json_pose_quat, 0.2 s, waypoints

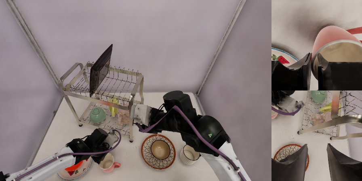R 237 -79 405, 40 76 -51, 87 -14 47, 33. L 203 128 85, 29 -28 -92, -69 -72 0, 7. Camera -51 -56 877, 69 1 -72, 1 -100 0
{"right": {"position": [0.237, -0.079, 0.405], "rotation": [0.121, -0.585, -0.643, -0.479], "gripper": 0.033}, "left": {"position": [0.203, 0.128, 0.085], "rotation": [0.076, 0.909, -0.363, 0.190], "gripper": 0.007}}

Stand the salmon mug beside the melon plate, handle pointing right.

{"right": {"rotation": [0.120, -0.585, -0.643, -0.479]}, "left": {"position": [0.203, 0.129, 0.099], "rotation": [0.075, 0.910, -0.362, 0.190], "gripper": 0.000}}
